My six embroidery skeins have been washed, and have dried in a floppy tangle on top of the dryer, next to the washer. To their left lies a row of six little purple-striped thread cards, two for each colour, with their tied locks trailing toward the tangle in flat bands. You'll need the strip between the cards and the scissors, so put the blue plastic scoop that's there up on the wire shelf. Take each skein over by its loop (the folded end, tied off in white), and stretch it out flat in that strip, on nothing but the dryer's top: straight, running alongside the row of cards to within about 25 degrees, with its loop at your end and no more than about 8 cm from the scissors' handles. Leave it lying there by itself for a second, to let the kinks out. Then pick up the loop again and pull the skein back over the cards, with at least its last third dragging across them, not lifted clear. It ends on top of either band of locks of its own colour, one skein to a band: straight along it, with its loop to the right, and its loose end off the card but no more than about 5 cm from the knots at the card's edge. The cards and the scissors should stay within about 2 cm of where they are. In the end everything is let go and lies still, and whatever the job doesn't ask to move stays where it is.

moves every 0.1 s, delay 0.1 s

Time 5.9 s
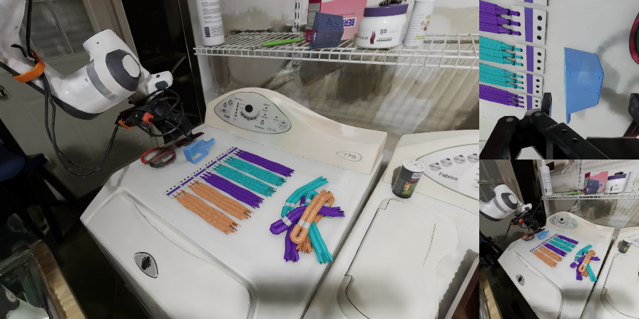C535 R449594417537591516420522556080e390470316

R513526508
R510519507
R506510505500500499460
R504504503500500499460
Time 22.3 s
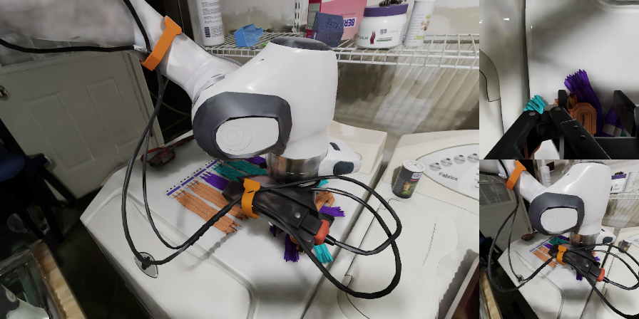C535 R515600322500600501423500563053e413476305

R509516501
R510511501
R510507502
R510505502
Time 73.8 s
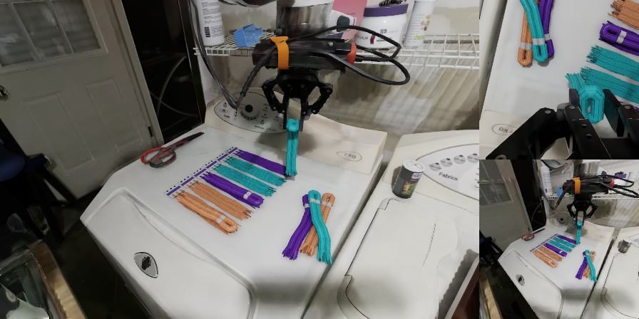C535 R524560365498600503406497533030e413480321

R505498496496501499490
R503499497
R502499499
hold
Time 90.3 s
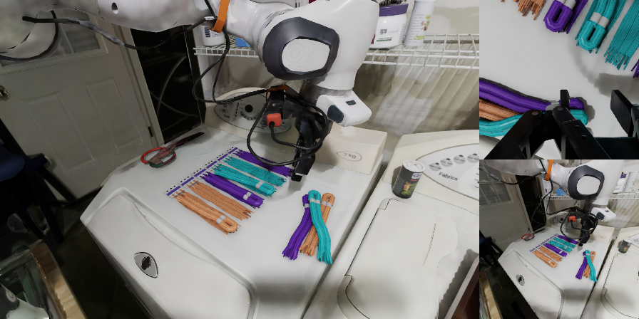C535 R526589361481598508530498595049e424495332

R528509487482572510500
R529509486481572510500
R528509486481570510500
R527510487481567510500
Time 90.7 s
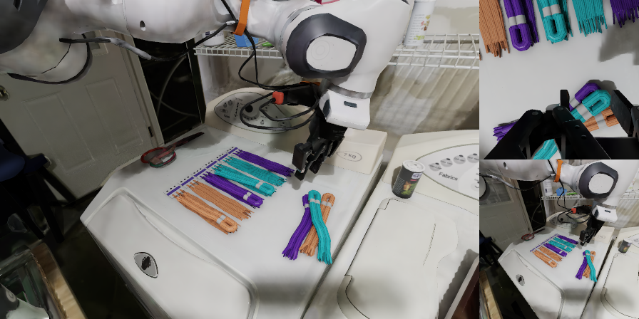C535 R532589359476597509584516552049e431503333

R524510488482559509500
R522509488484551508500
R518509490487538506500
R515508491489528504500
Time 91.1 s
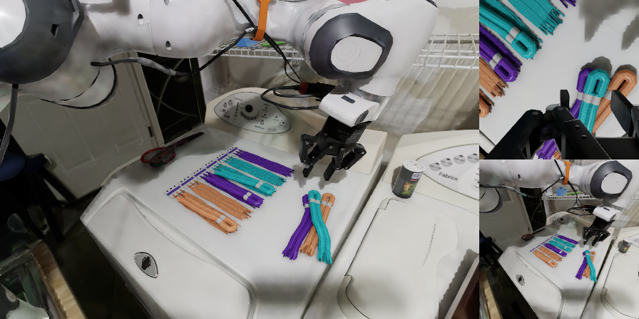C535 R536589358472596510596528496049e438511332

R511507492492518503500
R509507493495511502500
R507506493496507501500
R507506492497506501500
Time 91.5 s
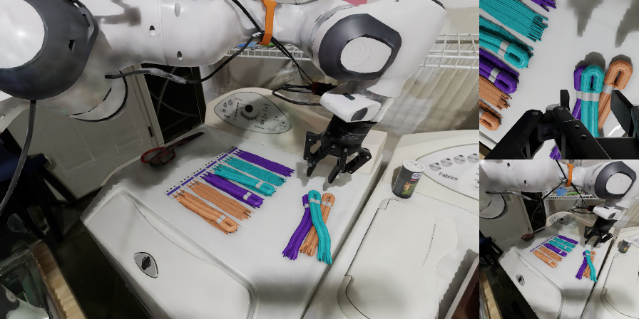C535 R538590357471595508593530480049e441516330

R506506492498505500500
R506505491498505500500
R505505492498504500500
R504504495
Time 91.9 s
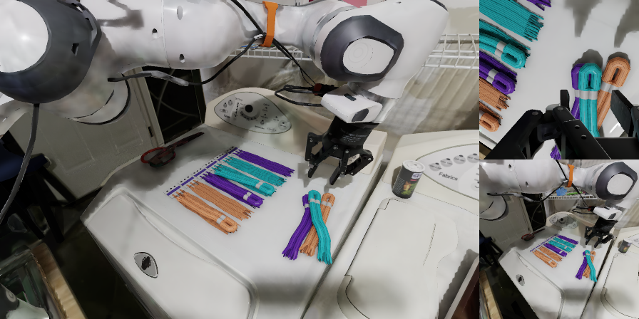C535 R539591356471595508593530477049e442517330

R502502498
hold
R500499502
R499499502
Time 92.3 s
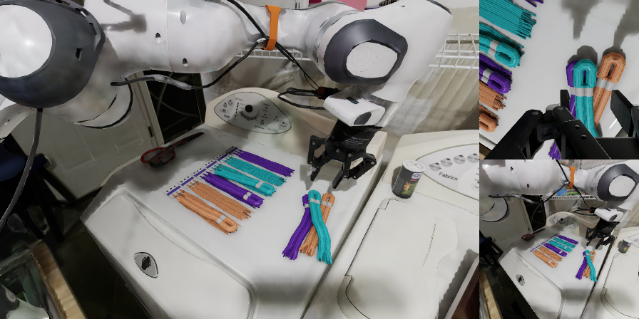C535 R540592355472596507592529474049e443518329

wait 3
R497510509
R496521517500500499500
R495530525
R496537529500500497500
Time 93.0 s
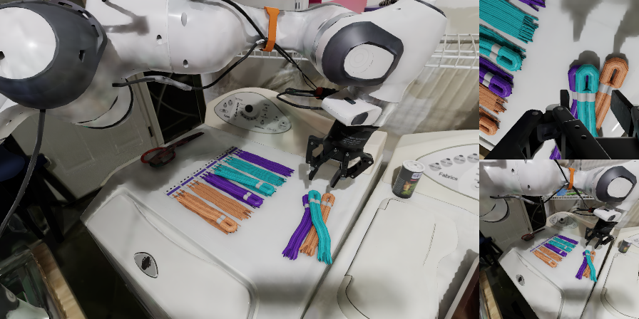C535 R539593358471595507592530475049e442519330

R498529521500500497500
R500519512
R501508503
R503502499
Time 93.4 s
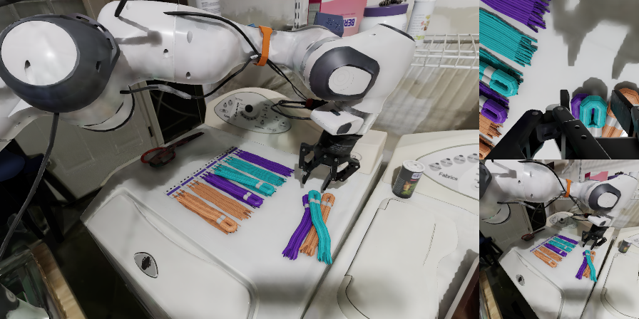C535 R538602364472596505593528476049e441521334

R503507498
R502514499
R500516499
R499516501
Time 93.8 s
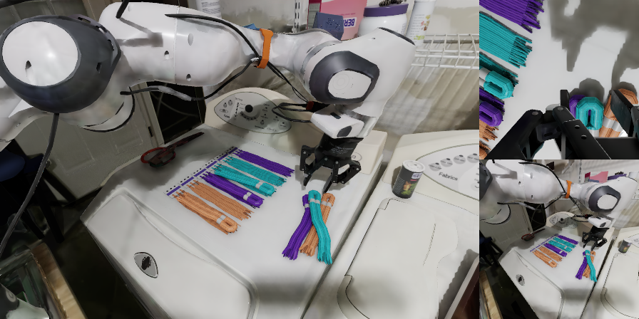C535 R539603363473596506593528475049e441521334

R499513502
R500510502
R500510502
R500510502
R500510502
R500510502
R499510499
R498510496
R497510491
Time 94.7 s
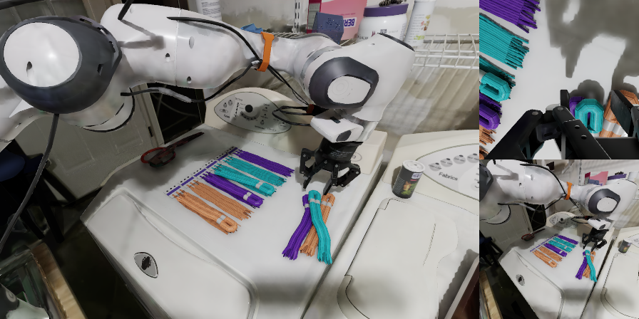C535 R539605363473596506593528474049e441521334

R495510485
R494510483
R494510480
R493510482
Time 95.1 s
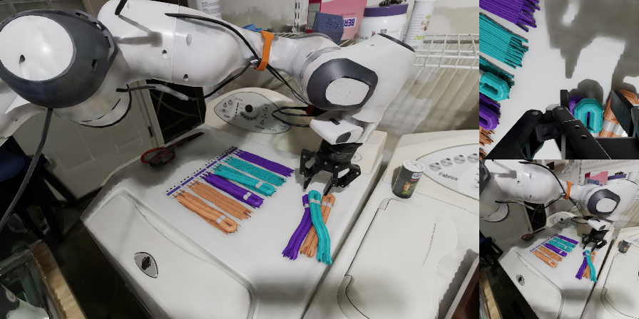C535 R539605363474596508593527474049e440520335

R493510484
R494510486
R494510487
R494510488
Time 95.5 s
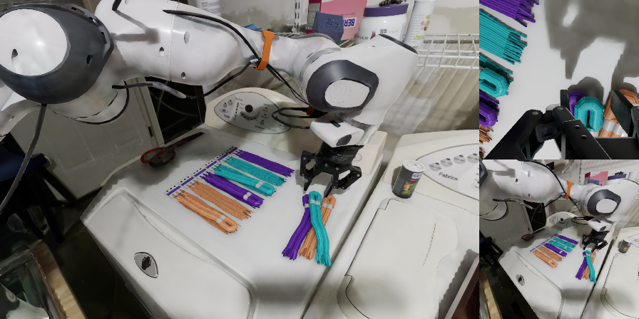C535 R539605361475596509593527474049e439518335

R494510488
R494510488
R494510488
R494510488
R494510488
R494505488496500495500
R495500488494501489500
R495495488493502484500
R492490490493502481500
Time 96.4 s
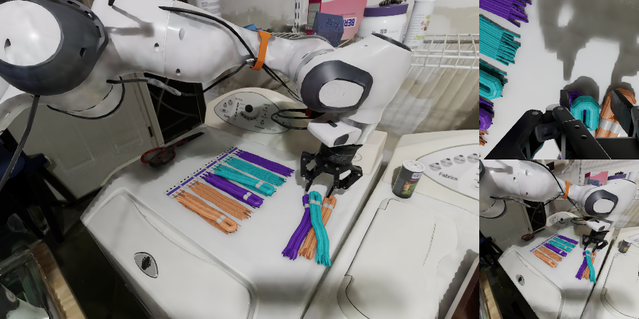C535 R540605361481598507594520472049e437516337

R487493488494500487500
R483497486497499493500
R484502485
R490505485
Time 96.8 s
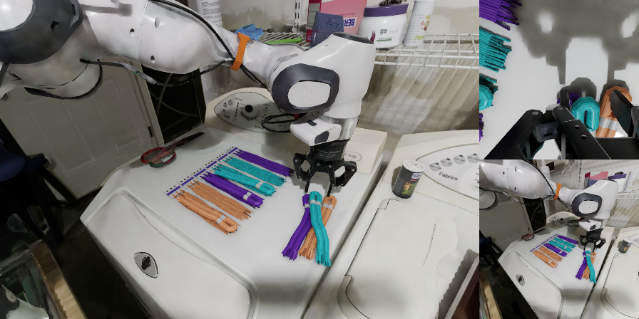C535 R539605361495600503595506469049e428509343

R493502487
R493501491
R493501493499497501500
R493501494499497501500
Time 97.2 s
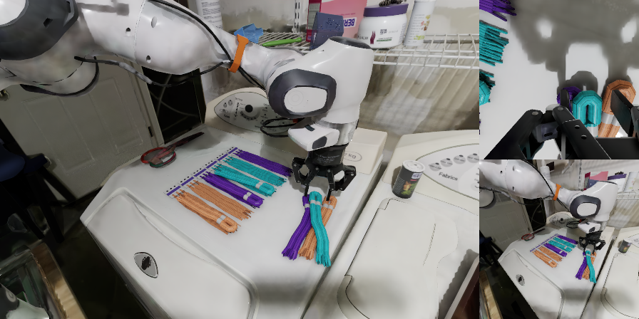C535 R539606359495600503595505468049e427508343

R493501494499497501500
R493501494
R494501495
R495501497
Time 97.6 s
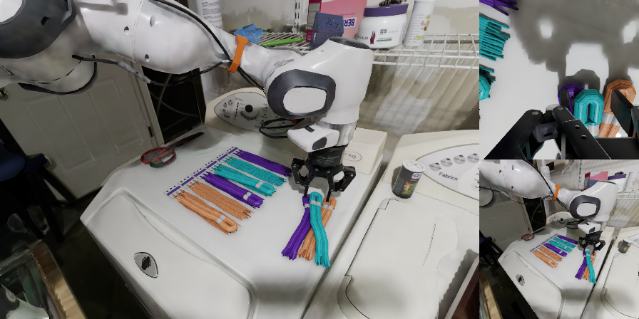C535 R538606358495600502595505470049e426507343

R497501499
hold
hold
hold
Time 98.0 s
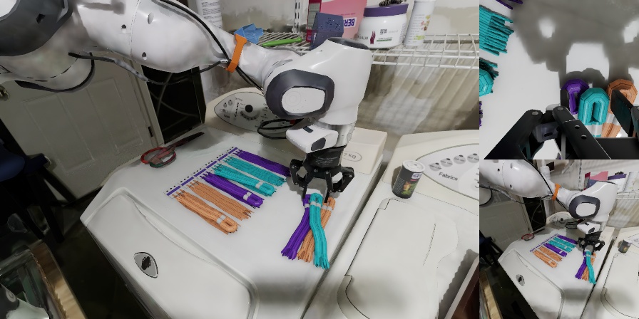C535 R537606357495600502595506471049e426506343

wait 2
R500500499500502500500
R501500497500503501500
R501500495500505501500
R502500494500506502500
R502500494500506502494
R502500495500505502494
R501501496500504502495
R500501498500503502500
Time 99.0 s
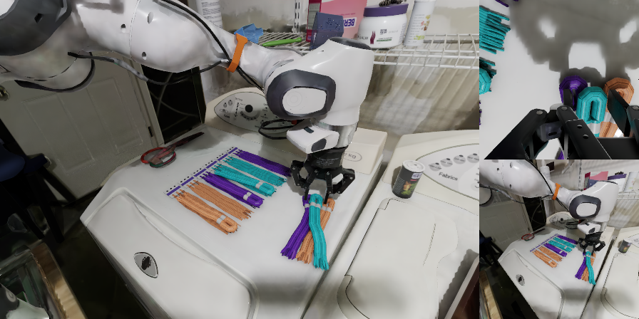C535 R537606356495600502595506469042e426506342

R500501498500503502500
R500501498500503502500
R500501498500503502500
R500501499500503502500
R500501499500503502500
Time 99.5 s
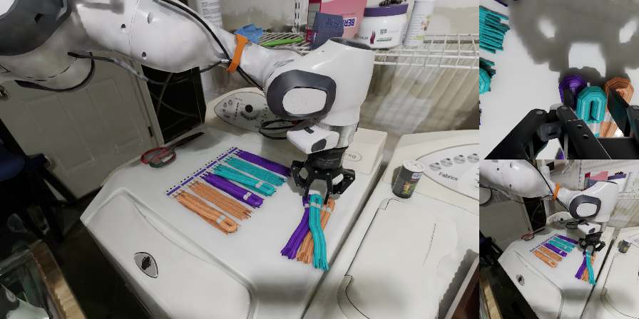C535 R537606356495600502595506468042e426506342

hold
R500501499500502502460
R500501499500502502460
R500502499500502502460
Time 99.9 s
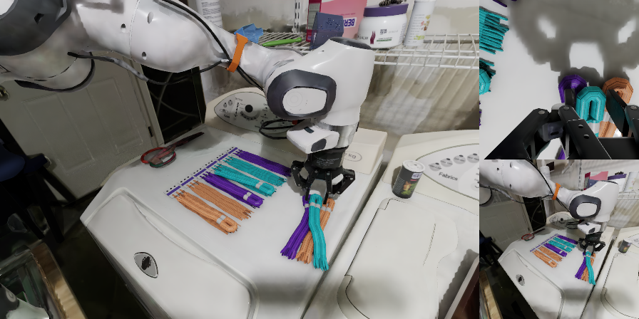C535 R538606356495600502594506467035e426506342

R500503500500502502469
R500503500500502502469
R500503500500502502469
R499498498
R499494497
R497482492500502501490
R496470489499502500490
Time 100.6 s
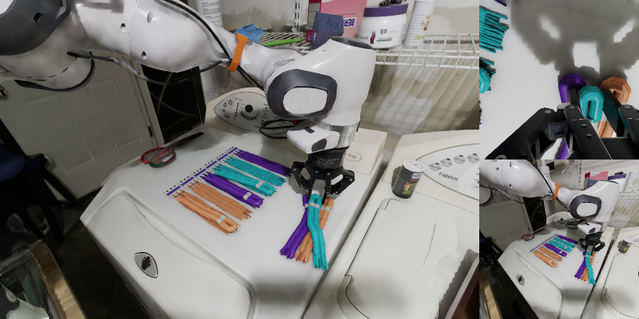C535 R537606355494600502594506467031e426505342

R495452483
R493435482500501498490
R491422481501501497490
R488415481501501497490
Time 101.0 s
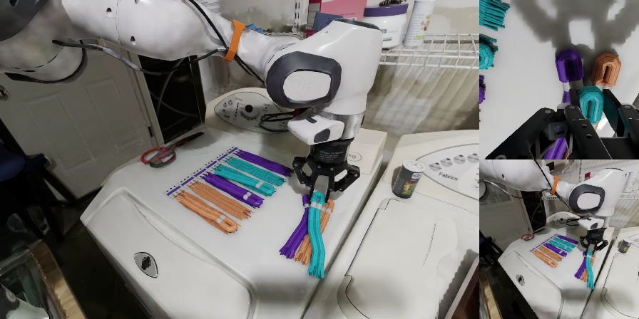C535 R537597349495600500594505467031e424500340

R487416481501501497490
R487419481501501497490
R489431484501502497490
R490440487501502498490
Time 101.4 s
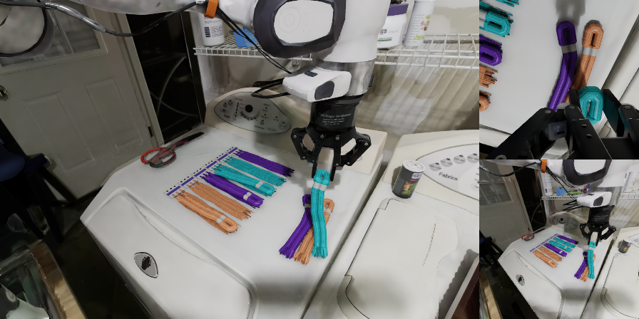C535 R534575342498600499595502467031e417490334

R492455492
R495465496
R498476499
R500483501
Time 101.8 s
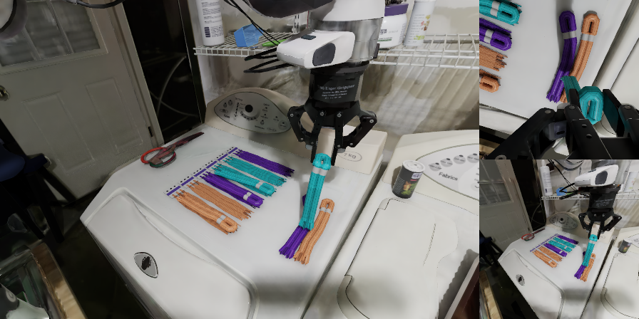C535 R532564338498600500595502467031e413485330

R501486502
R501487503
R501487503
R502487502
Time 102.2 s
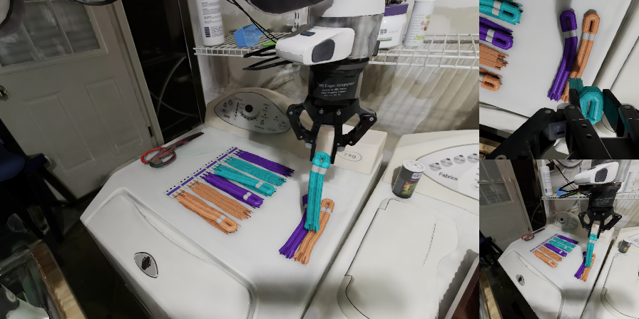C535 R531563338498600500594502467031e413484329

R502489502
R502492501
R502496500
hold
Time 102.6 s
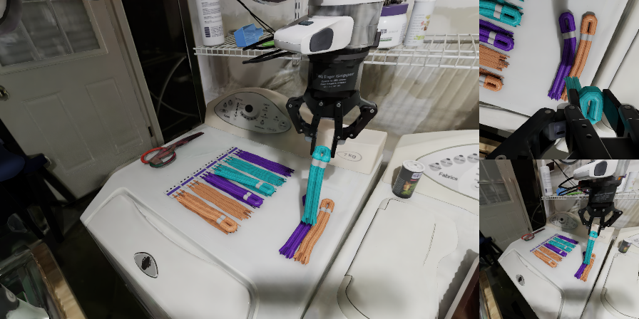C535 R531560339499600500594501466031e412484329

hold
hold
hold
hold
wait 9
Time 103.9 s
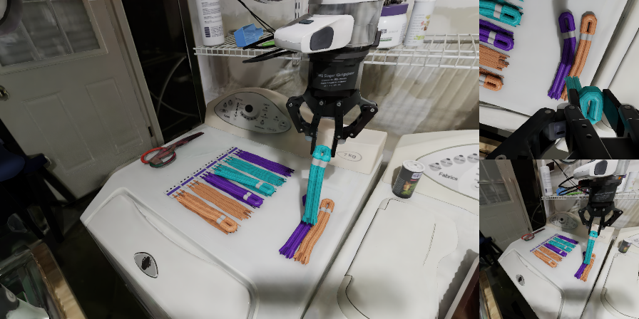C535 R532560339499600500594501466031e412484330

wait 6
R497500506500496499490
R493500511500492499490
R484500524500480499490
R476499536501470499490
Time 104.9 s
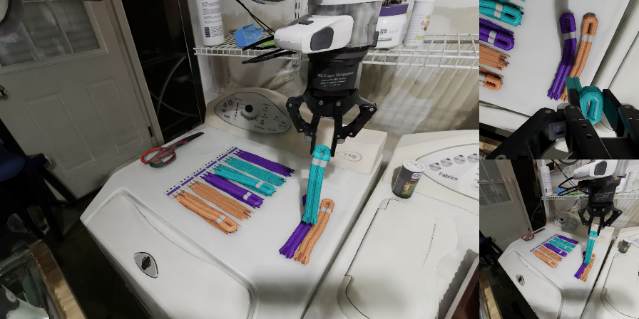C535 R531560340499600499595501469030e412484330

R464499554502457499490
R454499565503448500490
R446500573504440500490
R442501576504436500490
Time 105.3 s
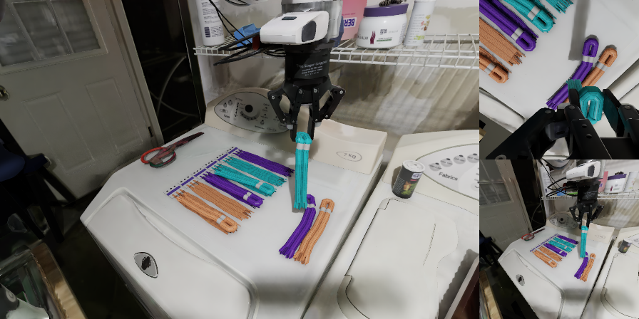C535 R524560356499600496599501510030e407482331

R440501576504434501490
R440502575504433501490
R441502574504433501490
R443503573503433501490
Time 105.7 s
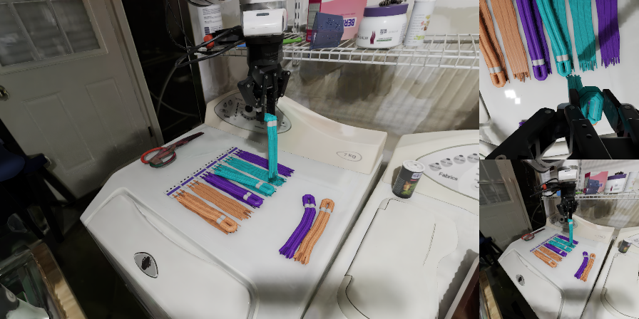C535 R508559381500600497572502569030e401478330

R444503572503433500490
R445503572502433500490
R448501573502432500490
R450500574502432499490
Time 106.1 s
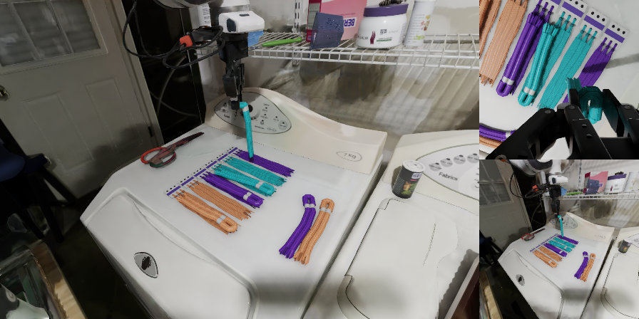C535 R490560404499600499513501599030e397478332

R454503571501435499490
R457509568500438498490
R463521555499447498490
R468532543498455498490
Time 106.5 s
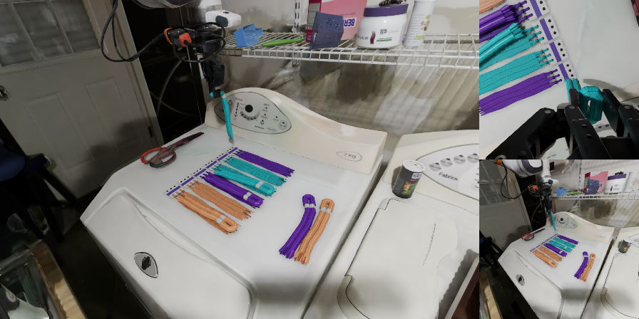C535 R474560426498600501451498587030e395480336

R473544519499468498490
R476552502500478498490
R473557480500487498490
R467558464500492498490
